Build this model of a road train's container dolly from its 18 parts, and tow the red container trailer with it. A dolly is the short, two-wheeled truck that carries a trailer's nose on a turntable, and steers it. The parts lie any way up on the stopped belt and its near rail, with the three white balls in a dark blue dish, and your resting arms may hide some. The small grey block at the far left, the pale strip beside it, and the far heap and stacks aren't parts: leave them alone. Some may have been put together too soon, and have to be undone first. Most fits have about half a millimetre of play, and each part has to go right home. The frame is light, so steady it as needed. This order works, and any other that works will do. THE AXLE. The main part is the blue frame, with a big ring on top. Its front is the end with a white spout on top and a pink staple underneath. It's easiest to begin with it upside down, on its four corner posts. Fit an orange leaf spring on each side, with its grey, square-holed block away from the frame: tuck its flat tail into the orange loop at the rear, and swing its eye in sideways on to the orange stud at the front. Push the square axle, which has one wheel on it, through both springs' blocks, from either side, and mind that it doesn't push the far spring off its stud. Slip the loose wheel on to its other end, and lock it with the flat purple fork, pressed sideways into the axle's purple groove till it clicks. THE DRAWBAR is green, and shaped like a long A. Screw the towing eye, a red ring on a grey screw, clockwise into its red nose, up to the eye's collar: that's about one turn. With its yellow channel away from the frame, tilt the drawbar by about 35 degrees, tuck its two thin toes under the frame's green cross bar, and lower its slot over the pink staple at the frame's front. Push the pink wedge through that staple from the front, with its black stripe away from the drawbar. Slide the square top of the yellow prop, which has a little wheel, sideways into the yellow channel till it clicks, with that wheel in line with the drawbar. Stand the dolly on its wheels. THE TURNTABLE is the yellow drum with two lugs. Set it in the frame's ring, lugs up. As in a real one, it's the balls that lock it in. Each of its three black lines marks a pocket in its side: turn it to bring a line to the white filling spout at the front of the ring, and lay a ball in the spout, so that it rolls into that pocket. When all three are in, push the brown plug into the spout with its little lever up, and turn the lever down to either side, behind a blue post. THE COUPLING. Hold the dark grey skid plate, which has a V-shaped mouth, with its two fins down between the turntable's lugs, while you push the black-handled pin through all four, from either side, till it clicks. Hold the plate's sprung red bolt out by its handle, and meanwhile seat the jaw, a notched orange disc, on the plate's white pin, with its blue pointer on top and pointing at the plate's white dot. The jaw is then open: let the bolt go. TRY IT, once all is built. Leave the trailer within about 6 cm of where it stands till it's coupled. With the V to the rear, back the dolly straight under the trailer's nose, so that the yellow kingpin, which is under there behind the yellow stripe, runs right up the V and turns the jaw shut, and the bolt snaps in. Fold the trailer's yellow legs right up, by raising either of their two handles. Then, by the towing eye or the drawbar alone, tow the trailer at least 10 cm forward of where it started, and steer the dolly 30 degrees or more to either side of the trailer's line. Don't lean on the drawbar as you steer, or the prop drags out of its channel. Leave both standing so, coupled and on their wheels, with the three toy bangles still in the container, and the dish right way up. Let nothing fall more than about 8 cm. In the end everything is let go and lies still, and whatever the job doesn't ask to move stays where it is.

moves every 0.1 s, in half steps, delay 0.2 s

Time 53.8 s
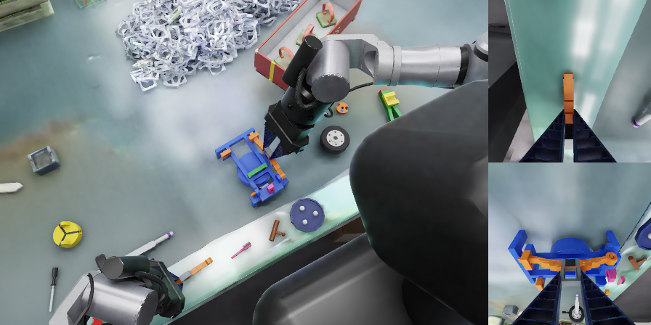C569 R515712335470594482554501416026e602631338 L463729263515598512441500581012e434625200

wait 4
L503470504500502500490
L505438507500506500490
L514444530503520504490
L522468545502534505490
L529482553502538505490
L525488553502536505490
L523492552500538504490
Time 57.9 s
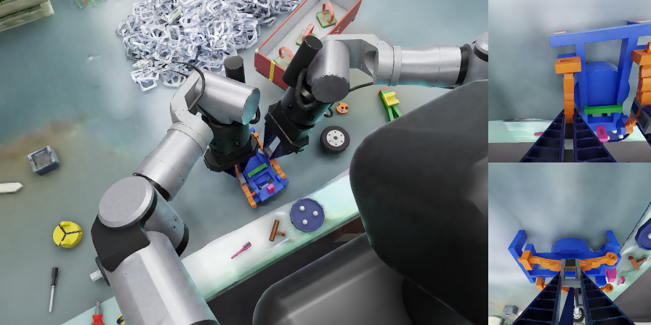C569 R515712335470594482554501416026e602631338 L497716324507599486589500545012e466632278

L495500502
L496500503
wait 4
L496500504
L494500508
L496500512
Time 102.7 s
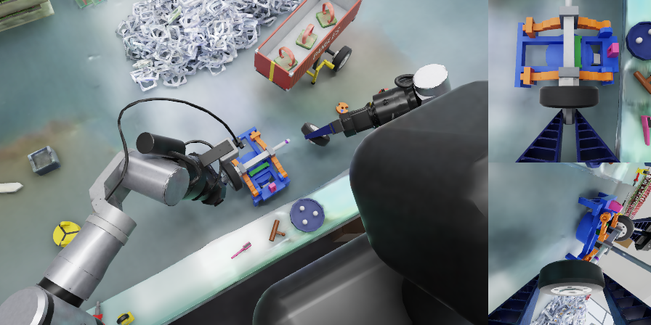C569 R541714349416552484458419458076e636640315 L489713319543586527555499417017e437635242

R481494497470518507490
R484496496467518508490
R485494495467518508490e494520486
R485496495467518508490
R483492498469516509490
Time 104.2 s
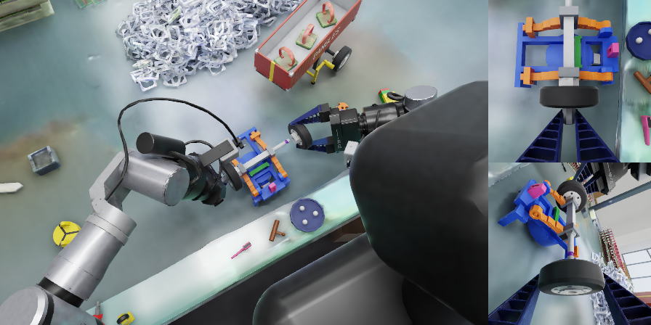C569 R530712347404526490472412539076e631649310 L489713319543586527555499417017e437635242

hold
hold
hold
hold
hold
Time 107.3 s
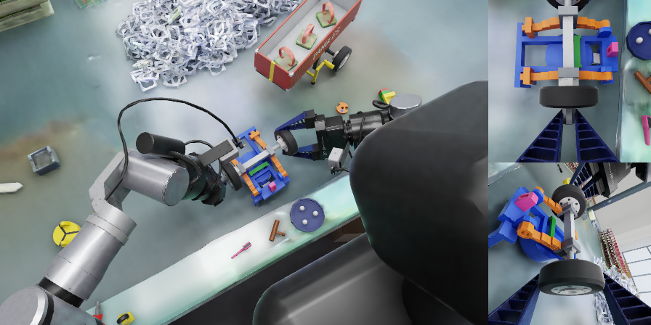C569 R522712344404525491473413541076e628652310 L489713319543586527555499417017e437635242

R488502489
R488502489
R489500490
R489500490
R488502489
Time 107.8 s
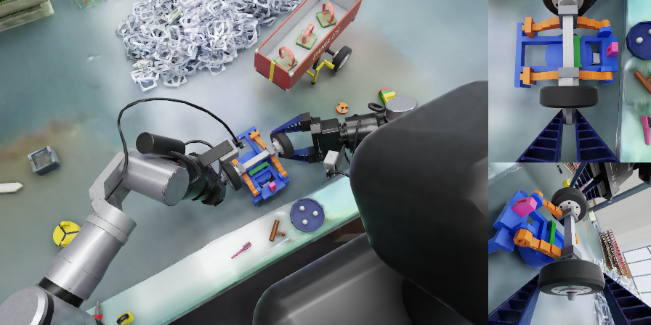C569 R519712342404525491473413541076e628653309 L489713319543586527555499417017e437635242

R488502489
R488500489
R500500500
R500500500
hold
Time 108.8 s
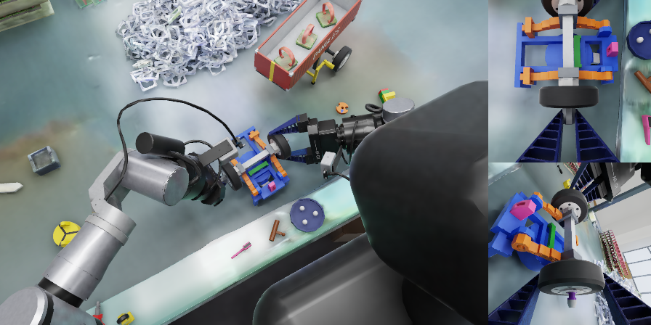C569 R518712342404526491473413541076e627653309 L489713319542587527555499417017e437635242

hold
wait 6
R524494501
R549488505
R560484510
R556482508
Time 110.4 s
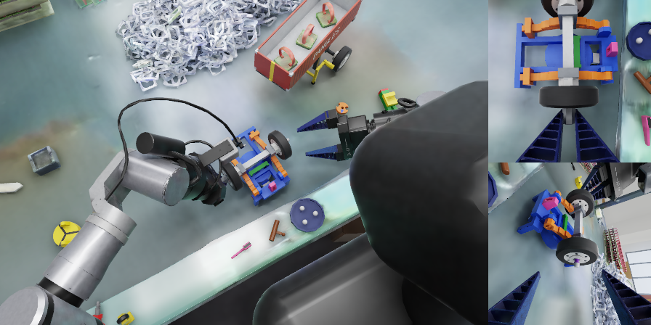C569 R538709341408538493462412529086e642640307 L489713319543586527555499417017e437635242

R553494489523492476500
R551494488523490476500
R551494488523490476500
R552496486522490475500
R550496485520488474500
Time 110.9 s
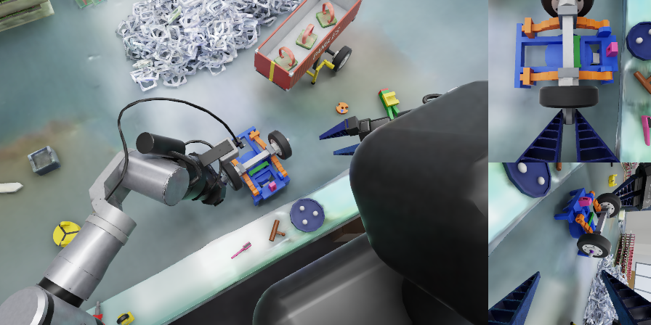C569 R553709339419559497441419505086e650622308 L489713319543586527555499417017e437635242

R550498485518488473500
R550496485518488473500
R525496490541460485500
R503498495560432497500
R500500500564426501500
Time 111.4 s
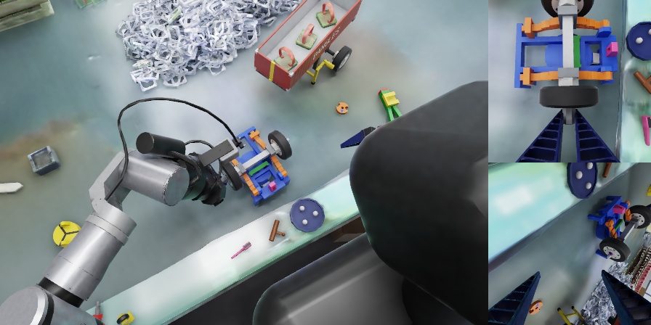C569 R565708336434575501427437473086e653607310 L489713319543586527555499417017e437635242

R502500505567426500500
R502498505567428500500
R499498506567426500500
R500500504567426500500
R499498506567428500500
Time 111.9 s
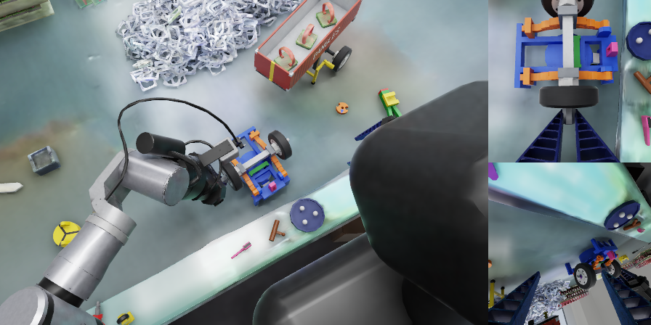C569 R565708335434575500475478406086e655614304 L489713319543586527555499417017e437635242

R500498504565426499500
R499498506565426499500
R498498508567426500500
R497496505567426500500
R497496505567426500500
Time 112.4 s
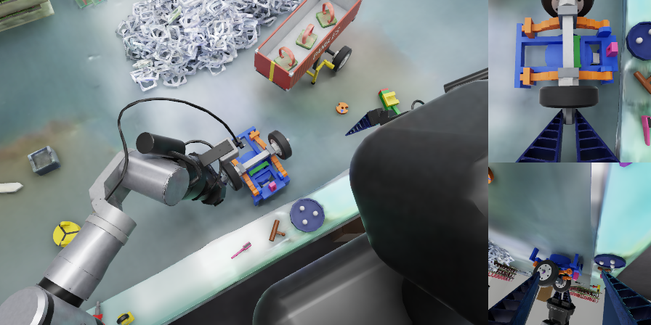C569 R566709335434575500544539419086e655622300 L489713319543586527555499417017e437635242

R496496504567424500500e496524491
R495496502567424500500e496522491
R494494504566426502500
R496496503566424502500
R497496501567424500500
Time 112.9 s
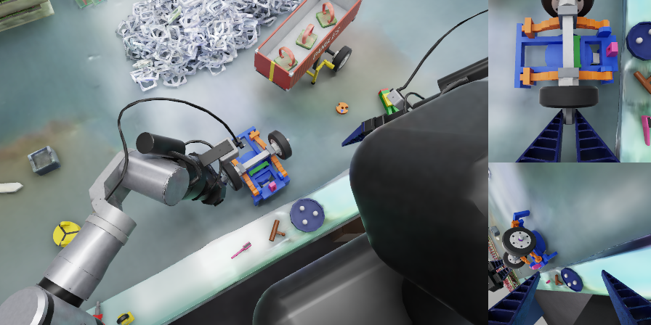C569 R566709336434575501575566502086e655625298 L489713319543586527555499417017e437635242

R517496497542452488500
R540496491521480477500
R551494492516484472500
R551494488516484472500
R551496488515484474500
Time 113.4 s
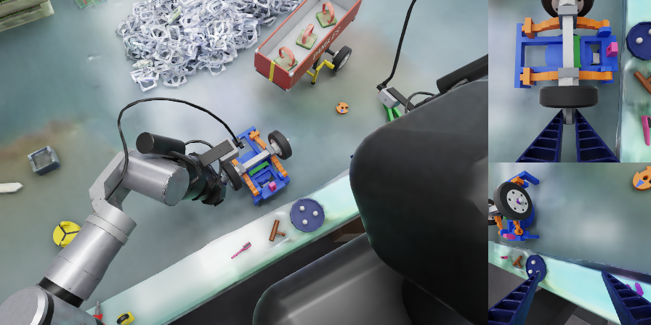C569 R573708335445583503572546553086e656619299 L489713319543586527555499417017e437635242

R552496486513484475500
R555496490512482472500
R555494490512480472500
R550494490510482476500e502472501
R544496489508486479500e502482496
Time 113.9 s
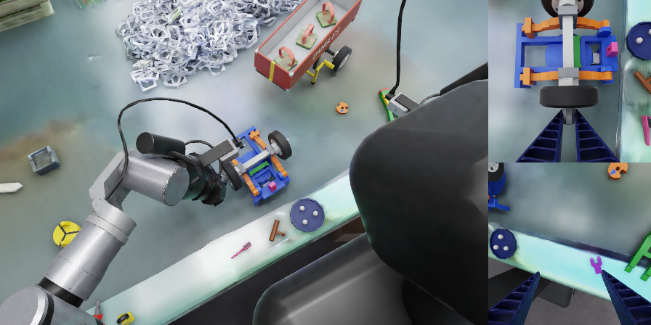C569 R588708333467594507570520569086e657607301 L489713319543586527555499417017e437635242

R536498491506488483500
R518498496503494490500
R514498498502496492500
R519498498504492493500
R518498496502494492500
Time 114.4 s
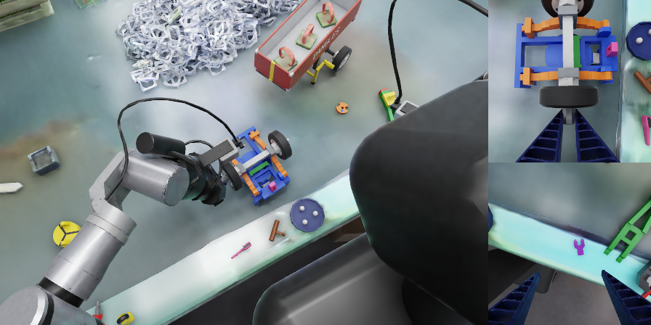C569 R596707331479597509565507575086e657602302 L489713319543586527555499417017e437635242

R515498497501496494500
R512498499503494495500
R512498499503494495500
R512498499503496495500
R513498500503496495500
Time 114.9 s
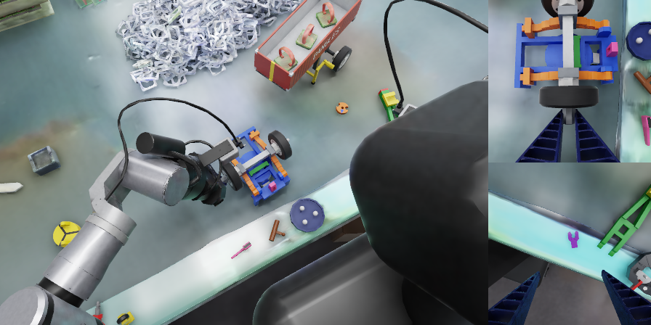C569 R600707330484598510561502579086e657600302 L489713319543586527555499417017e437635242

R508498497
hold
hold
hold
hold
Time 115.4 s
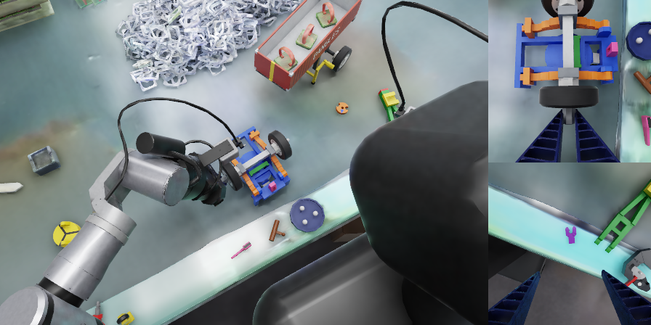C569 R602707330486598511560500580086e657600301 L489713319543586527555499417017e437635242

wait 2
R498524504503508508460
R496542507504512513460
R499544502503514513460
R499526502503508508472
R500510500491544509484
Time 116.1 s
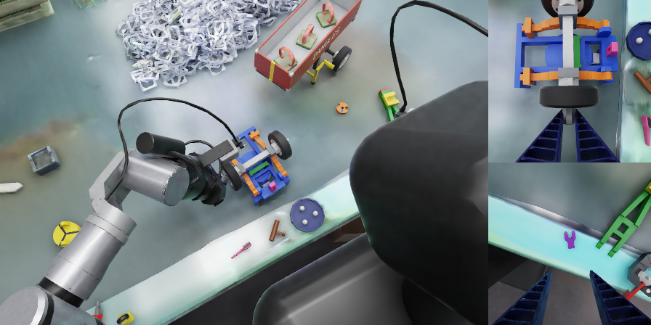C569 R601713331480597514565502576042e659605297 L489713319543586527555499417017e437635242

R502502501482582513495
R500498504481594515500
R501500503479592514500
R501500503479592514500
R502500505482594513500e498552452
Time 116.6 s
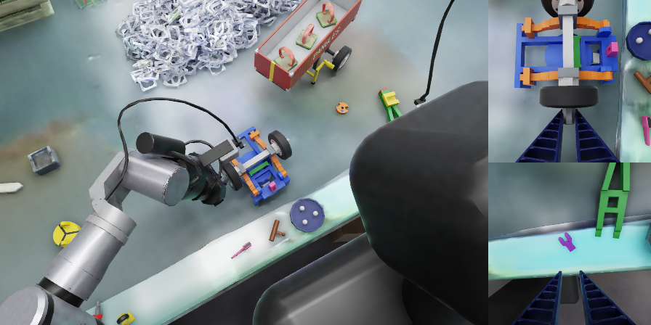C569 R601714330479597514596519519026e660614288 L489713319543586527555499417017e437635242

R501500503479594514500e493554447
R500500504479594514500
R499498506481594515500
R500498504481594515500
R502500501479594514500
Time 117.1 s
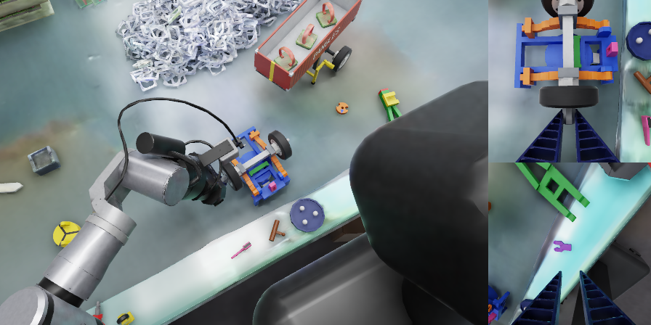C569 R600714330479597515571526434026e658626276 L489713319543586527555499417017e437635242

R502500501479592514500
R501500503481592515500
R498500504482592513500e467552454
R497500501479592514500e461554458
R494496504481592515500
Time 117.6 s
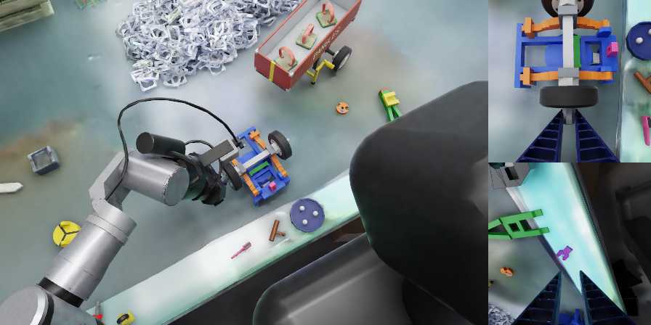C569 R601714330479597514490512401026e653636265 L489713319543586527555499417017e437635242

R497508505491556513500
R495518506501518512500
R501522503501508507500
R500520500502506505500
R498516499502504505500
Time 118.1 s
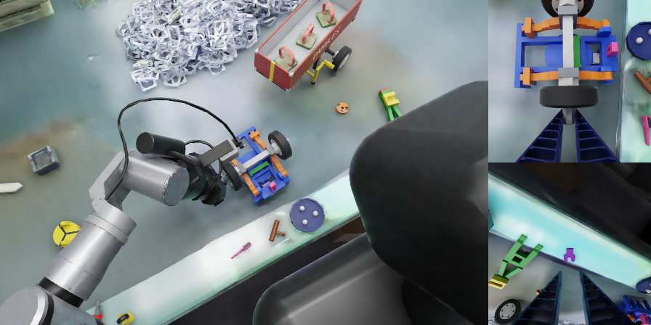C569 R600716332476596517448502415026e646645258 L489713319543586527555499417017e437635242

R498516499500504504500
R498514499500504504500
R497514501500504504500
R498512499500502504500
R496508498
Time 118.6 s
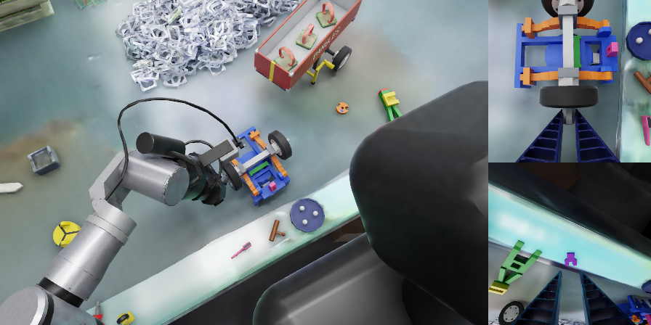C569 R600720332473594519445501416026e645646255 L489713319543586527555499417017e437635242

R498504499
hold
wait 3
R491516504
R487528509
R485530508
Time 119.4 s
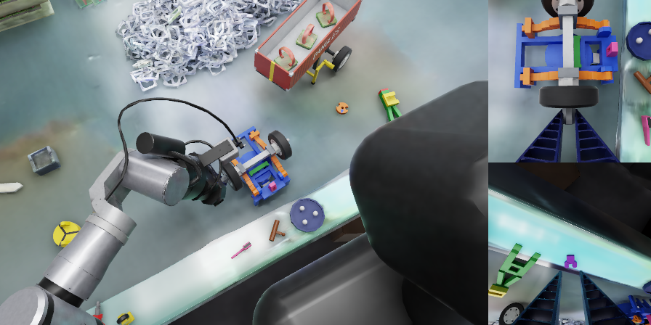C569 R600722332472594519445501416026e644647255 L489713319543586527555499417017e437635242

R487524507
R491516504
R496512504
R496512503
R496512503
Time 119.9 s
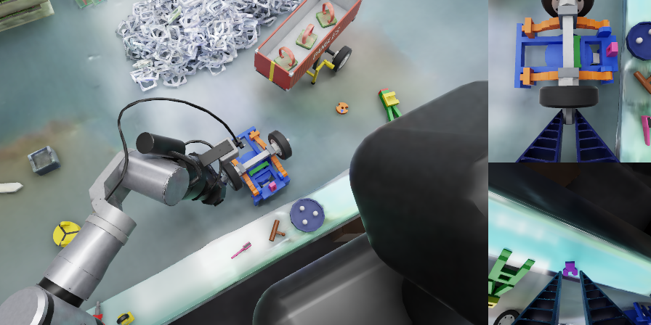C569 R597727334472594519445500416026e642650257 L489713319543586527555499417017e437635242

R494512504
R496512504
R494512504
R496508503
R498504499
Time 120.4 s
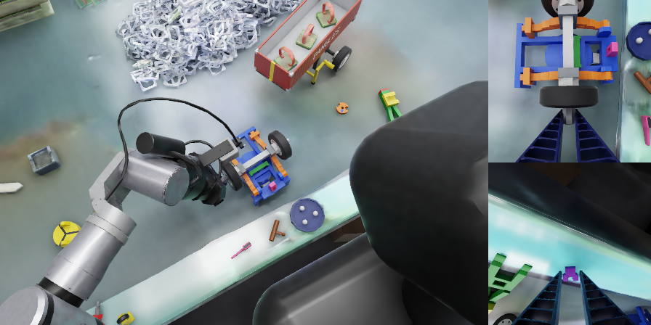C569 R596730335472594519445500416026e641651258 L489713319543586527555499417017e437635242

R501504498
R502504496
R502504496
R502504496
R502504496
R502504496
R502504496
R502504496
R502504496
R502504496
R502502496
R502502496
R502502496
R502502496
R502502496
R502502496
R502502496
R502502496
R502502496
R502502496497500501474
R502502496497500501474
R504502500498500499487
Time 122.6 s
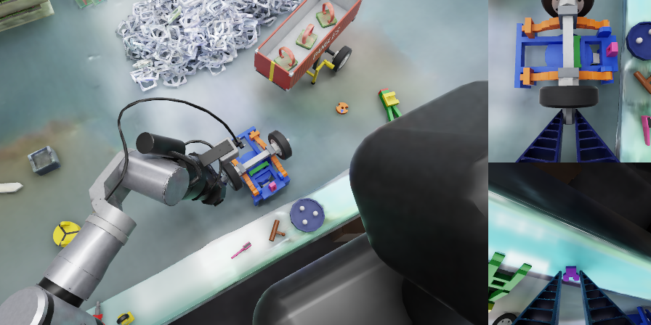C569 R596730335471594519445500416013e640652258 L489713319543586527555499417017e437635242

R504502500499500497488
R503502499498500499488
R501502498500500500488
hold
hold
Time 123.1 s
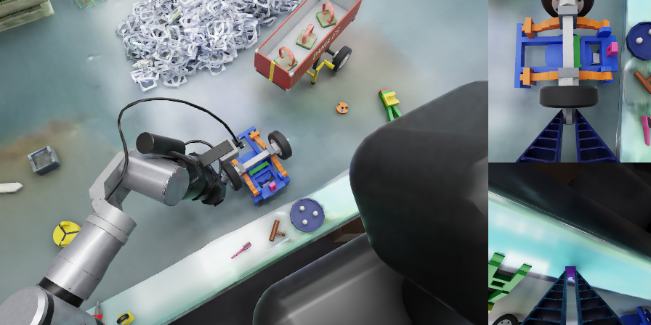C569 R596730335471594519445500416013e641651259 L489713319543586527555499417017e437635242

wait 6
R498472499497502501490
R496442500496504503490
R478442507493512510490
R463460506485520517490
R453474508483524520490
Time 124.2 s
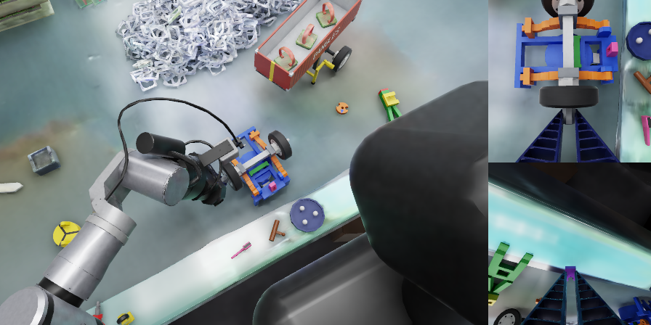C569 R595723334470594516441495419013e641651260 L489713319543586527555499417017e437635242

R454480510483524520490
R456484507479524519490
R457484510479524519490
R455484509478522520490
R456484507477522520490
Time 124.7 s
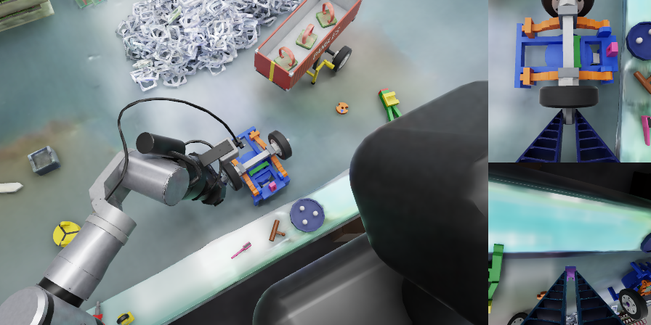C569 R583718335457590508428470437013e638655265 L489713319543586527555499417017e437635242

R458484508478522518490
R458484508476522517490
R458484508474520516490
R458484508476520517490
R456484507473520518490
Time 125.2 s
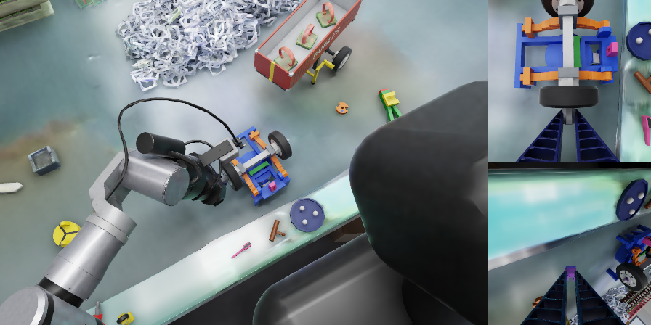C569 R573715337444583498424447462013e634660271 L489713319543586527555499417017e437635242

R457484505471518517490
R458484508472518515490
R458484508470518514490
R457484505470516514490
R455484504470514514490
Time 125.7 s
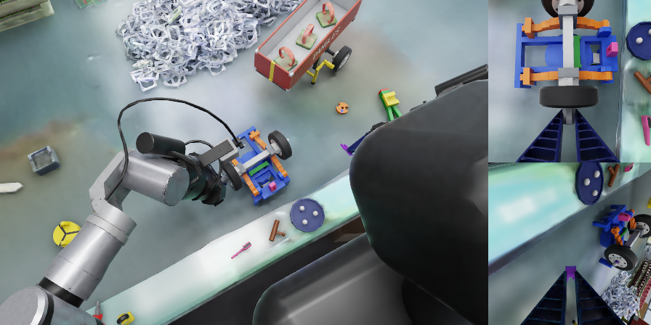C569 R563712338432573489428432492013e628663278 L489713319543586527555499417017e437635242

R455484504469514513490
R457484505469514513490
R457484505468514511490e493498532
R457484505466514510490e496496534
R459484506468512511490
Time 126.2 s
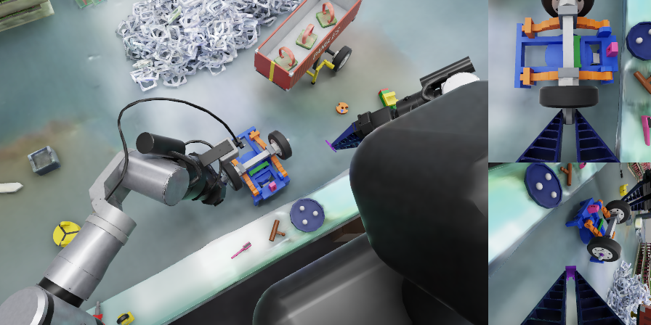C569 R552708339423560479436426523013e623665286 L489713319543586527555499417017e437635242

R457484505468510511490
R456484502465510507490
R455484504465510507490
R460484504470508507490e488496532
R467486503472506506490e494492529
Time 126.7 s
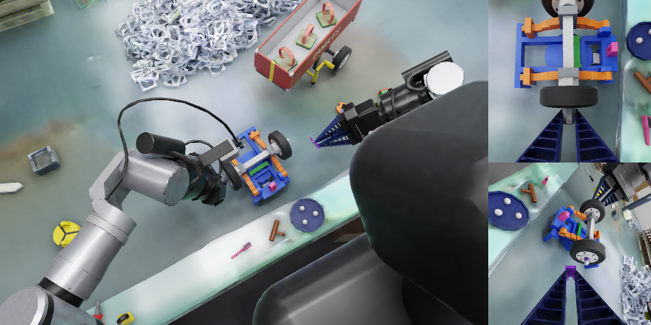C569 R542705340417547471445434552013e619665293 L489713319543586527555499417017e437635242

R475490505479506503490
R485492503488504501490
R485490503492502503490
R483490503489502504490
R483490503487502504490
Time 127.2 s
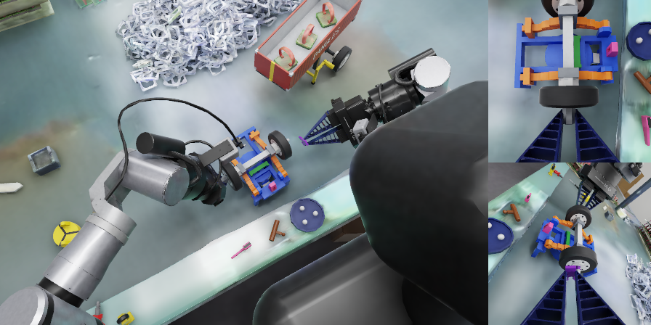C569 R536703340414541468449443565013e616665298 L489713319543586527555499417017e437635242

R486492502487502503490
R486492502489502504490e505494512
R484492501489502504490e505492512
R490496502493502501490
R493494501
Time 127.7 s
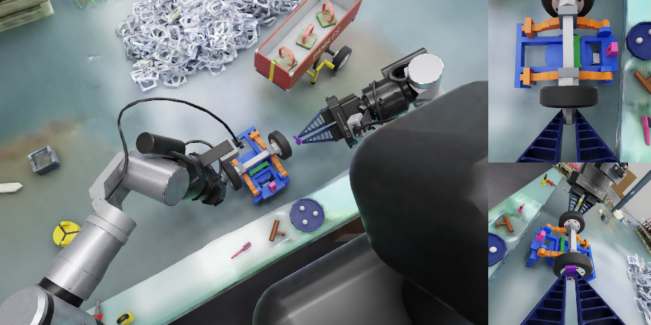C569 R533702341413535466451450571013e615664300 L489713319543586527555499417017e437635242

R496494503
R497496501
R497494501
R497494501
R497496501
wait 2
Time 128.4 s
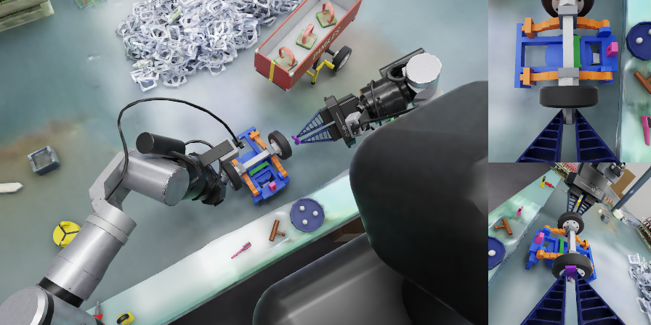C569 R532702341413535466452450572013e615664301 L489713319543586527555499417017e437635242

hold
R495502502
R490504502498498504490
R494504499
R494504499496498503490
R492506498
R492504498498498504490
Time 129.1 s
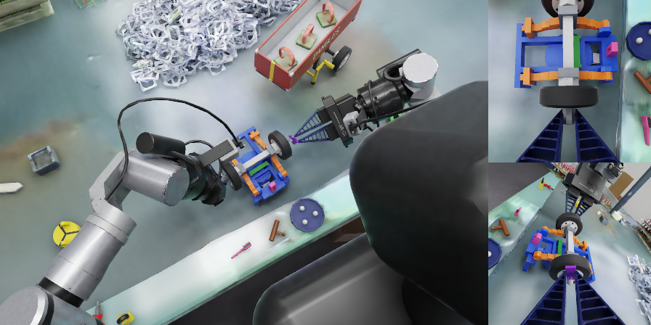C569 R530702341412532465452450572013e613664303 L489713319543586527555499417017e437635242

R494504499
R491506500496498503490e498494513
R494504499e504494511
R500506500
hold
